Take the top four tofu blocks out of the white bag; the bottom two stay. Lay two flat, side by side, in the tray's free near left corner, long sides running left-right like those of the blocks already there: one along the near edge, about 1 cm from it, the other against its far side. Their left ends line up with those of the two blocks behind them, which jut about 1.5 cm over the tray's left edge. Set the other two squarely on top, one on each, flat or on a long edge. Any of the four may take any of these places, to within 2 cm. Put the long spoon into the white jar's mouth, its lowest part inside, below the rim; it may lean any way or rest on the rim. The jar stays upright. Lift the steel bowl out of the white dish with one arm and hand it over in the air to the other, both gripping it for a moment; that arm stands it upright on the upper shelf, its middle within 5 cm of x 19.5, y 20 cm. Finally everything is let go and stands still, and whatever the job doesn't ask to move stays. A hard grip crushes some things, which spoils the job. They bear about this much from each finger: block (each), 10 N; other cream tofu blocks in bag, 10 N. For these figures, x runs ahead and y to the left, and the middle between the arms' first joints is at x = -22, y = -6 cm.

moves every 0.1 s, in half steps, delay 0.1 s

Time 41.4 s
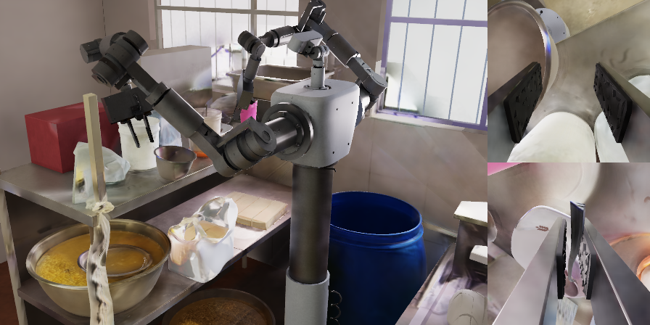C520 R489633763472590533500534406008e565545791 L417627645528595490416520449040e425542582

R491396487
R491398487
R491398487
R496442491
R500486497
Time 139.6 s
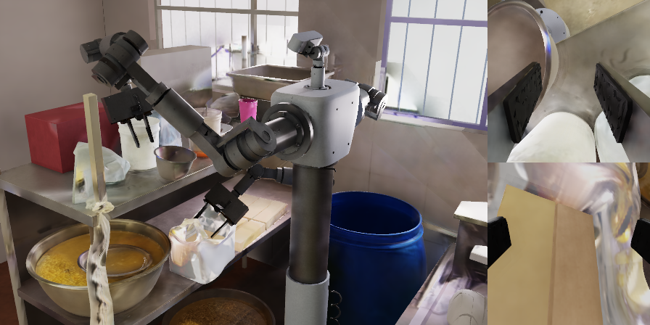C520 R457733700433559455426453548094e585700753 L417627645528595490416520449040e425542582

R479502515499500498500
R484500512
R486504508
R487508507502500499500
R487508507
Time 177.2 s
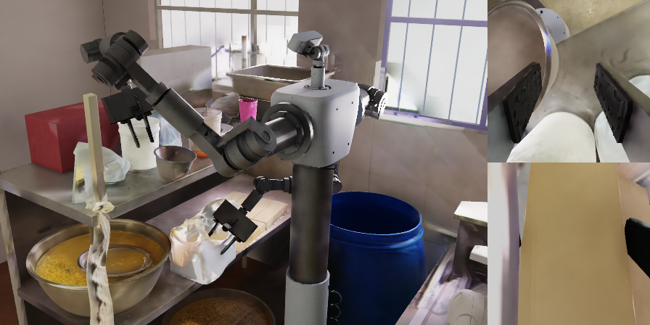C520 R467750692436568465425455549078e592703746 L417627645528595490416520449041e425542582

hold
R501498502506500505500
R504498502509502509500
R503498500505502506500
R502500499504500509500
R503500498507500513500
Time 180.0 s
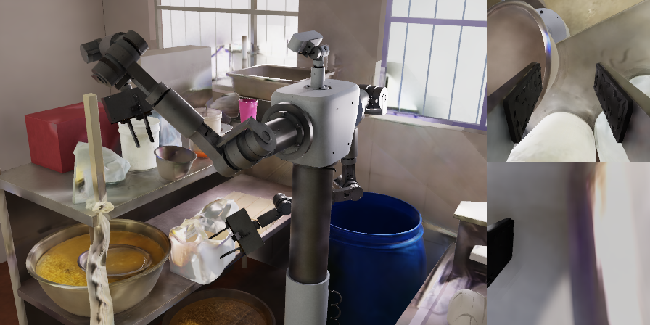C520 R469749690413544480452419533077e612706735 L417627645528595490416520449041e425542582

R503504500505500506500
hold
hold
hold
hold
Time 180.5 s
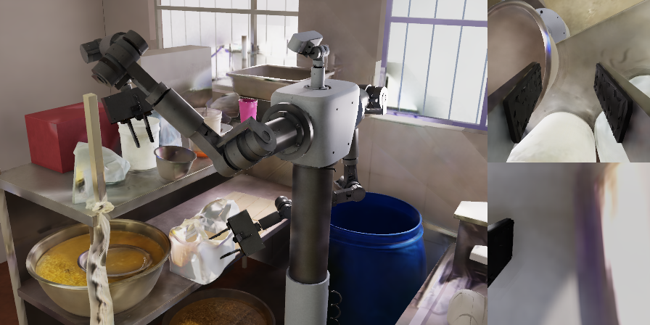C520 R469749689411541481455416531077e613706733 L417627645528595490416520449041e425542582

R504502499
R506502498
R507502500
R506502498
R506502498
R506502498
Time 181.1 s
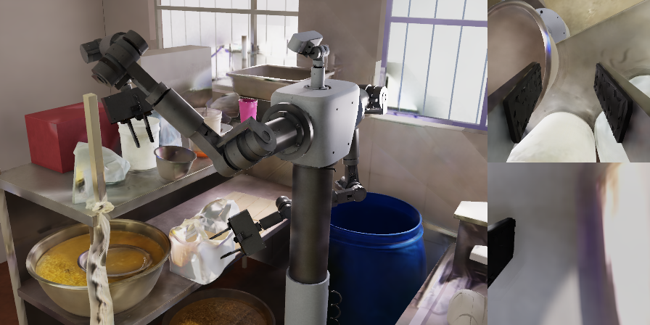C520 R470749690411541482455416529076e614706733 L417627645528595490416520449041e425542582

R506502498
R503502498498500497500
R505502496
R506502498
R506502498
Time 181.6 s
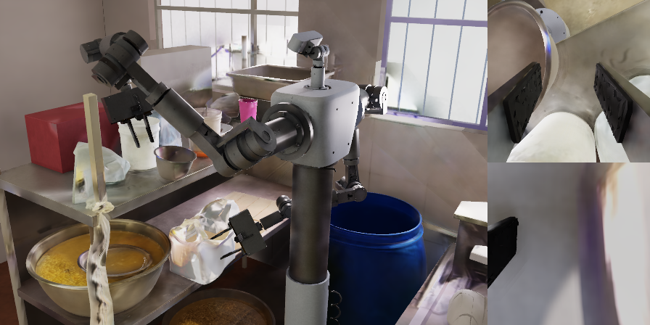C520 R471749689411542482454416529076e615706733 L417627645528595490416520449041e425542582

R505502496
R505502496498500497500
R506502498
R506502498498502497500
R505502496496502495500
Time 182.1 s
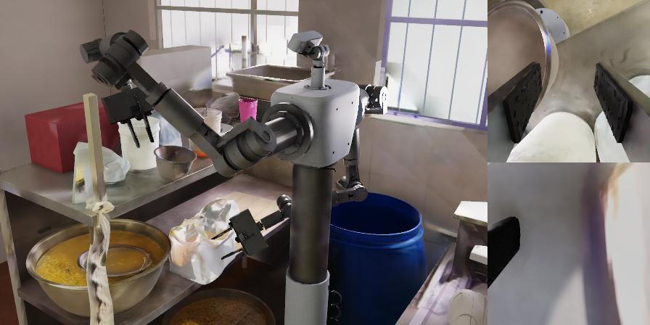C520 R472749689412543481453417530076e615706733 L417627645528595490416520449041e425542582

R503502498
hold
hold
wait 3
R505502496495500496500
R508500494491500494500
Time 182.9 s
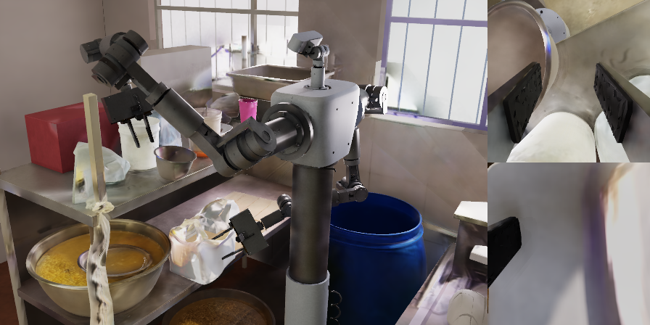C520 R472749688412544481452418531076e616706732 L417627645528595490416520449041e425542582

R506500495494500495500
R508502497496502495500
R508502497495502494500
R506502495493500493500
R506502495493500493500
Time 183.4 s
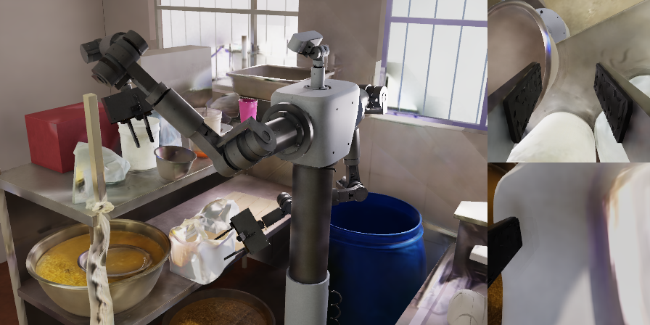C520 R474749687415547479448422534076e616706733 L417627645528595490416520449041e425542582

R506502498496502495500
R505502496496502495500
R505504496495502494500
R504502499495502494500
R506500498493500493500
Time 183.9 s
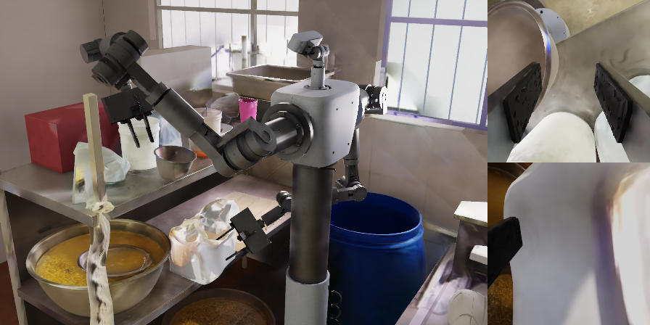C520 R475749686417551477444425536076e615706734 L417627645528595490416520449041e425542582

R505500496493500493500
R503502498495502494500
R503500500496502495500
R504500499495502494500
R503500498494502492500
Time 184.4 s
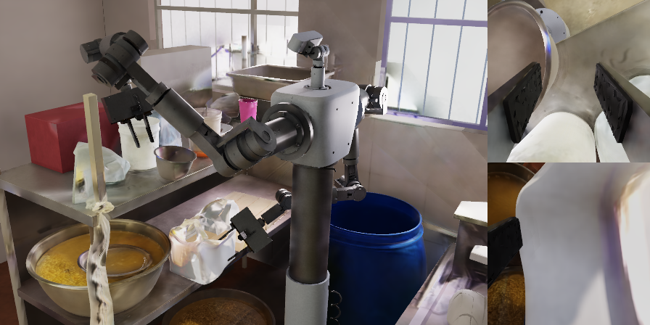C520 R477749685420555475440430539076e614706734 L417627645528595490416520449041e425542582

R505500496493500493500
R505500496493500493500
R504500499494502492500
hold
hold
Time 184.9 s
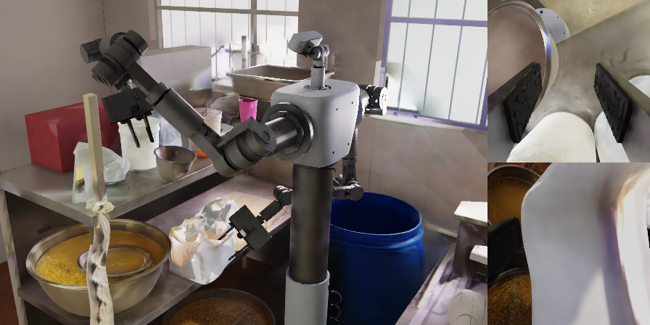C520 R477749685423558473436435541076e612706736 L417627645528595490416520449041e425542582

hold
hold
R503498498
R506494495500500500500
R505498496
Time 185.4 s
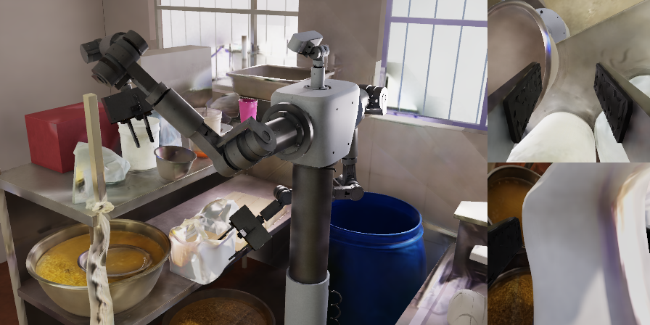C520 R478749685423558473436435542076e612706735 L417627645528595490416520449041e425542582

R502502499
R502504499
R500504500
R497502502
R495502504
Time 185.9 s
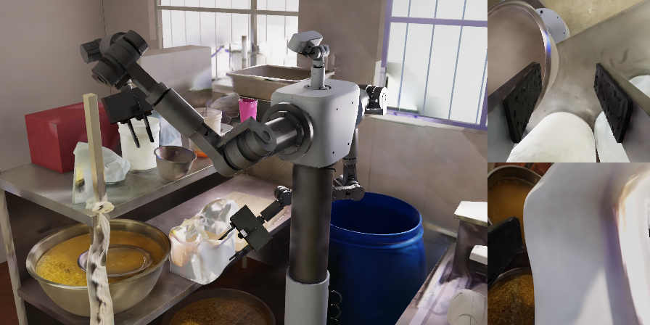C520 R478749685423558473437435542076e613706735 L417627645528595490416520449041e425542582

R495502504
R495500504
R495500504
R495502504
R497502502
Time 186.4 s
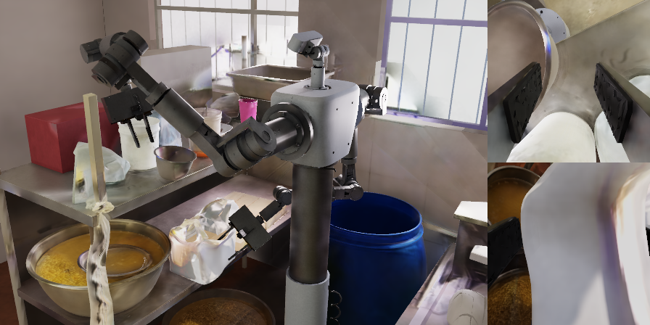C520 R477749685423558473436435541076e612706736 L417627645528595490416520449041e425542582

R498502504
R496502505
R495500504
R497502502
R498502504
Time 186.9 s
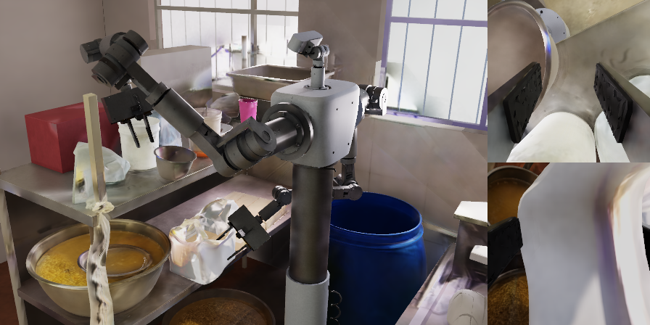C520 R476749685423558473436435541076e611706736 L417627645528595490416520449041e425542582

R496502505
R496502505
R498502504
R498502504
R498502504
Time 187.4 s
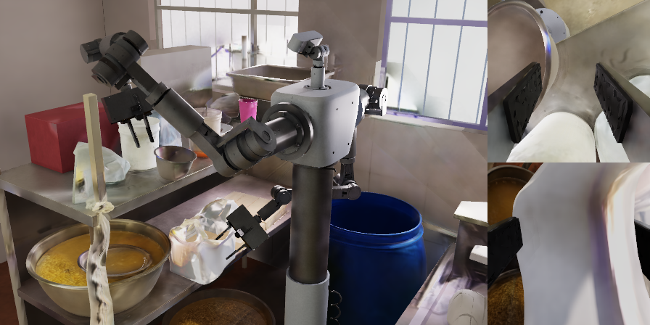C520 R475748686423558473436435541076e610706737 L417627645528595490416520449041e425542582

hold
hold
hold
hold
hold
R503490500496500498490
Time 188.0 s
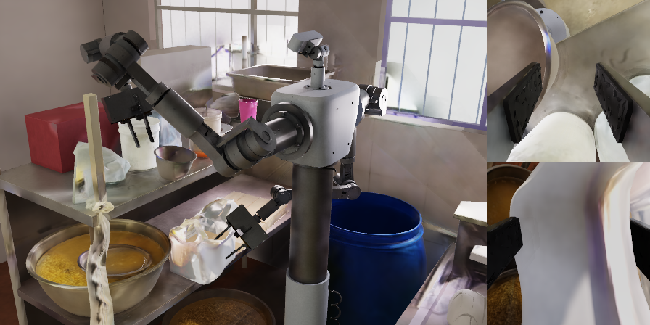C520 R474748686423558473437435541076e609706738 L417627645528595490416520449041e425542582

R507476500495500496490
R506476501490498493487
R502482499484494492489
R498480501484494492500
R501480502484494492500
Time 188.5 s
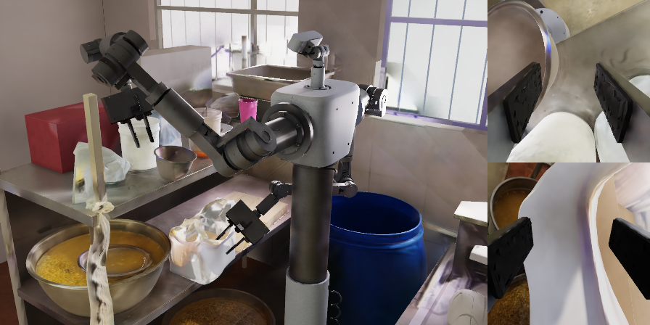C520 R476745686428560465431443546058e606706744 L417627645528595490416520449041e425542582

R501478502483494490500
R500476503480494490500
R500474503479494491500
R501474502480496490500
R490482507482496489500
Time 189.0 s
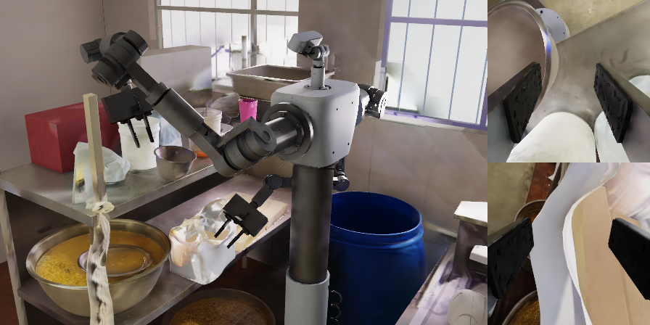C520 R477739686436558451424459551058e600703755 L417627645528595490416520449041e425542582

R482488513483498487500
R484490512487500489500
R484492509489498491500
R484492509489498491500
R484490509489498491500
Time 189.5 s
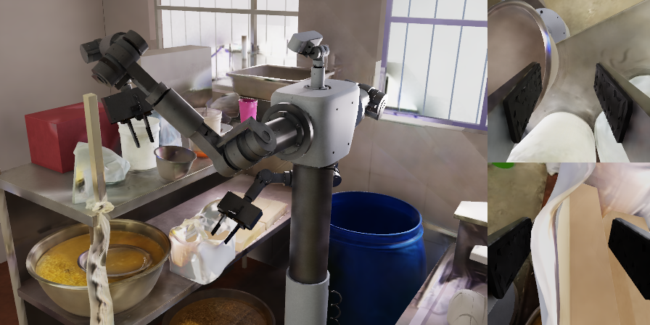C520 R473737689443558442420475554058e593700760 L417627645528595490416520449041e425542582

R487494507493498493500
R490496507494500495500
R490498507495500494500
R487500507496500495500
R488500504495500496500
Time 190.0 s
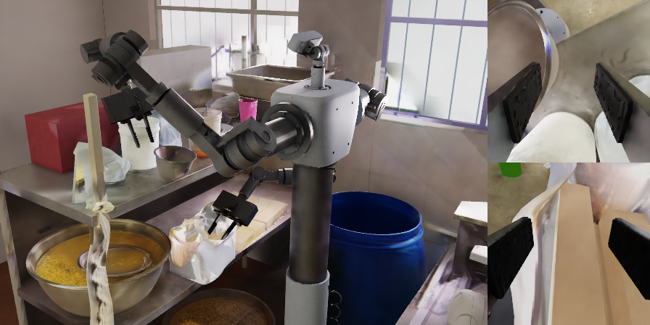C520 R470736691447557438418484555058e588699762 L417627645528595490416520449041e425542582

R491500504
R492498503498500497500
R495500504
R495500504498500497500
R494500502
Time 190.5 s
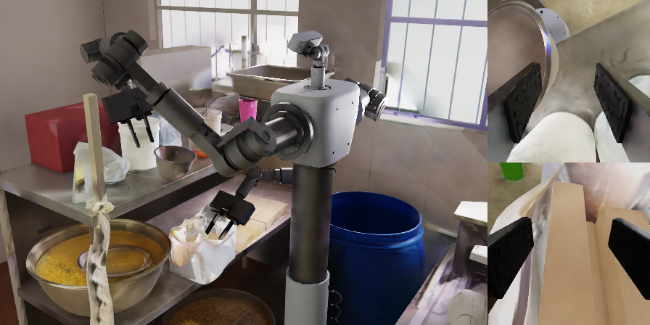C520 R468737693449557436417488555058e585698762 L417627645528595490416520449041e425542582

R494498502
R494498502498500497500
R495500504
R495498504
R496498501499500498500
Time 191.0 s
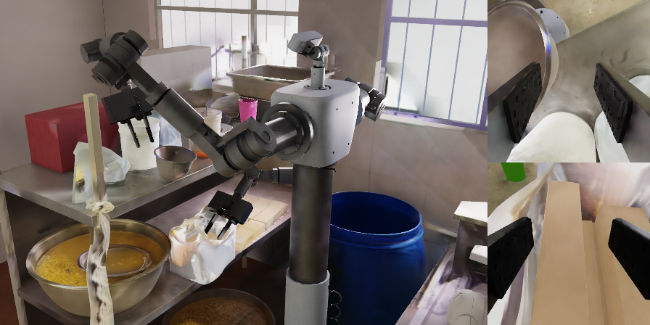C520 R467737694450558435417491555058e583697762 L417627645528595490416520449041e425542582

R496498501
R496500501497500500500
R497500502
R497498502498500497500
R496500501
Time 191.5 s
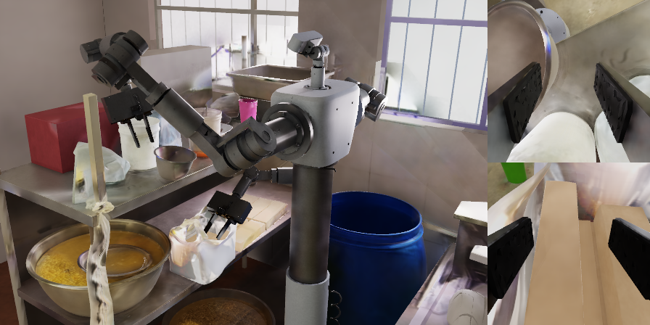C520 R466737694451557434417492555058e582697762 L417627645528595490416520449041e425542582

R496498501
R497498502499500498500
R496500501
hold
hold
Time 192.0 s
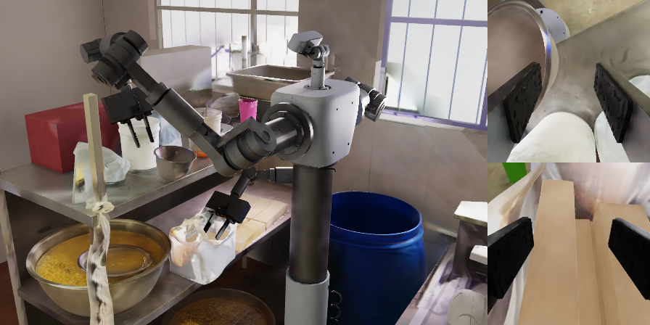C520 R465737695452558434417494556058e580696762 L417627645528595490416520449041e425542582

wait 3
R499502498
R499504496499498498500
R499502496
R498502497
R498504497
R500504497
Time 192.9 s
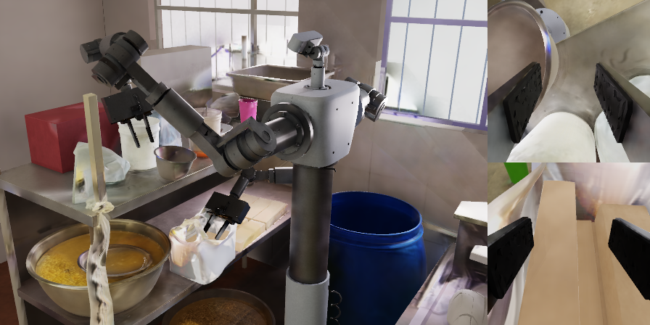C520 R465738694453558433417495555058e579696761 L417627645528595490416520449041e425542582

R500504497
R498504497
R498504497499500498500
R499504496
R500504497
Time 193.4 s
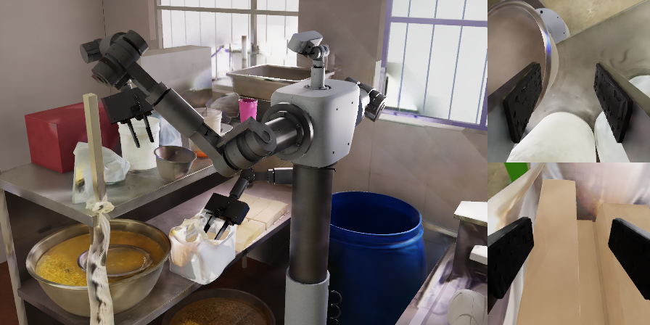C520 R464739693453558433417496555058e579696761 L417627645528595490416520449041e425542582

R499504498
R498504497
R498504497499500498500
R500506497
R500504497
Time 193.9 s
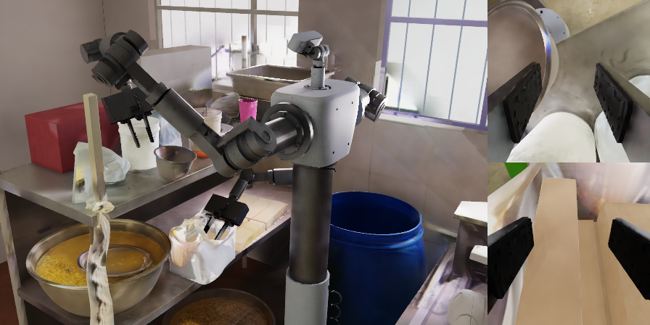C520 R464740693453558433417497555058e578696760 L417627645528595490416520449041e425542582

R499504498500500497500
R500506500
R499506498
R499504498
R500504497
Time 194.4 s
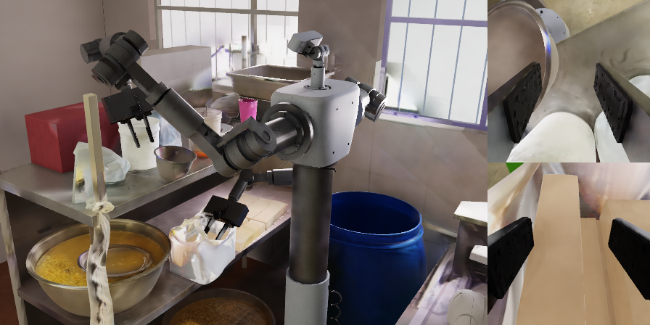C520 R464741692454558433416498555058e578696759 L417627645528595490416520449041e425542582

R502504499499500498500
R503504498
R502504499
R502504499
R503502498
R503502498
R503504498
R503504498
R502506499
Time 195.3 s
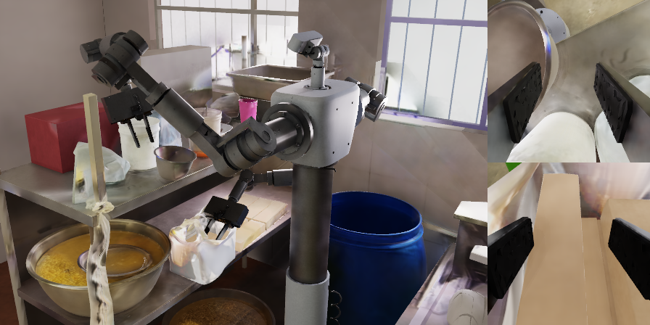C520 R464741692454558432417499555058e578696759 L417627645528595490416520449041e425542582

R502506499
R500500500
R500500500
hold
hold
R503500500
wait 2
R504500499
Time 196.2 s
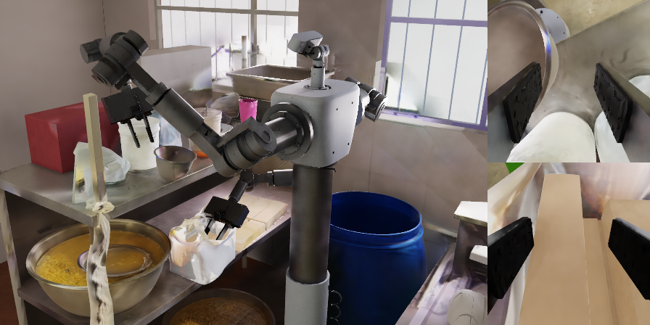C520 R464741691454558432417498555058e578696759 L417627645528595490416520449041e425542582

R506498498
R504500499
R504502499
R504502499
R502504499
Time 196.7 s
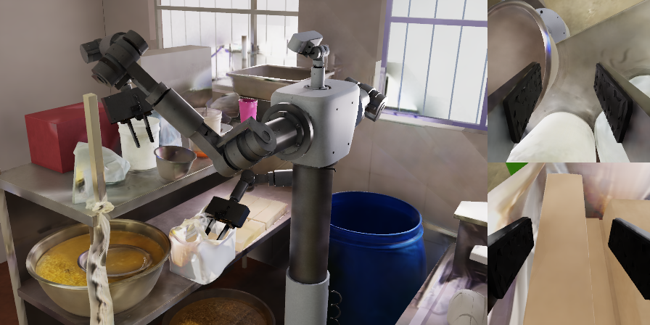C520 R465742691454558433417498555058e579696759 L417627645528595490416520449041e425542582

R502506499
R502504499
R500500500
hold
hold
R503498500
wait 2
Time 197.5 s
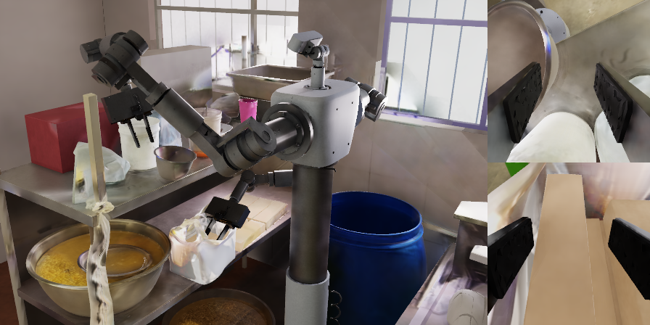C520 R465742691454558432417498555058e579696759 L417627645528595490416520449041e425542582

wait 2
R500502500495500494500
R498504501492500486500
R500502503495500489500
R498502501494500492500
R498504501493500490500
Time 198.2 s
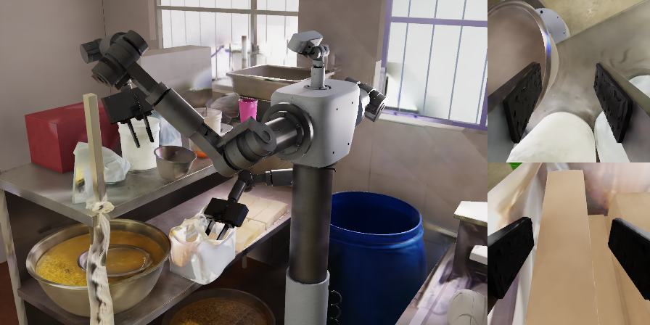C520 R465742691458558430417507555058e576695759 L417627645528595490416520449041e425542582

R500502500495500489500
R498502501495500489500
R498504501493498490500
R498504501493500490500
R498502501495500494500
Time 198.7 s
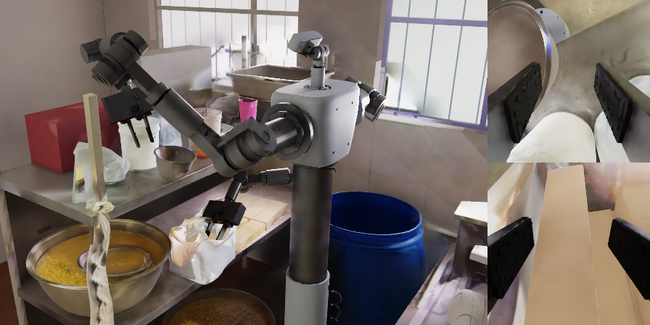C520 R465743691464557426418519554058e571693758 L417627645528595490416520449041e425542582

R498502501495500494500
R498502501494500492500
R500504500494500492500
R500502500496500495500
hold
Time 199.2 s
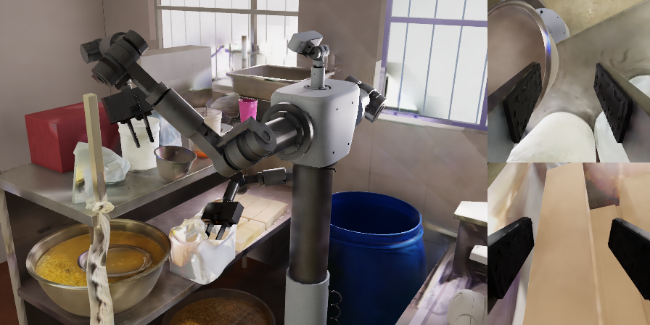C520 R465744691469556423420528553058e568691758 L417627645528595490416520449041e425542582

hold
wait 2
R497502500
R496502501
R496500501502498499500
R497502502
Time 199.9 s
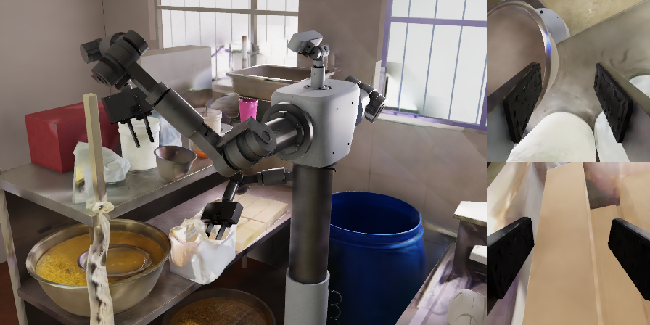C520 R465744691470556423420529552058e567691757 L417627645528595490416520449041e425542582

R500500500
R500500500
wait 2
R498500501
R496500501
R494500502
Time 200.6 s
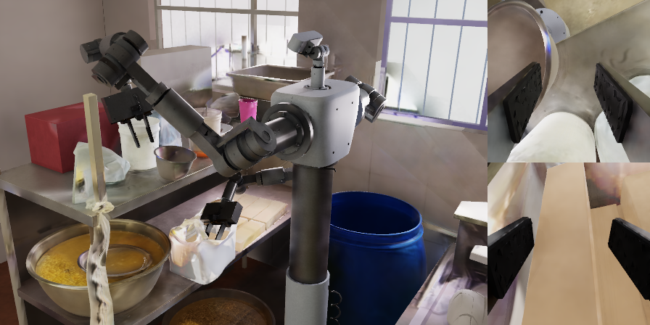C520 R465745691470556423420529552058e566690757 L417627645528595490416520449041e425542582

R496500501
R497500502
R497502502
R494502502
R497500502
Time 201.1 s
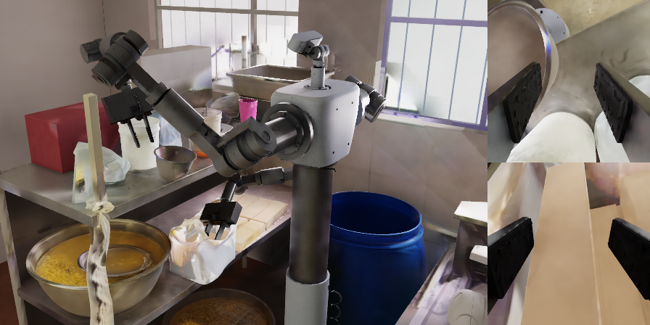C520 R464745691470556423420530552058e565690757 L417627645528595490416520449041e425542582

R497500502
R495500504
R497500502
hold
hold
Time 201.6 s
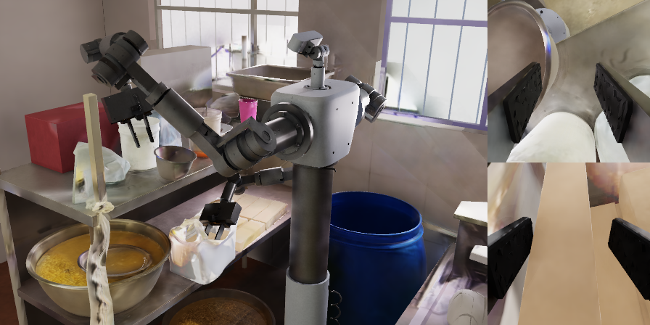C520 R464746692471556423420529552058e564690757 L417627645528595490416520449041e425542582

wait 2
R498502501500502503500
R500504503501502504500
R500504503502500506500
R503504500
R503504500503502508500
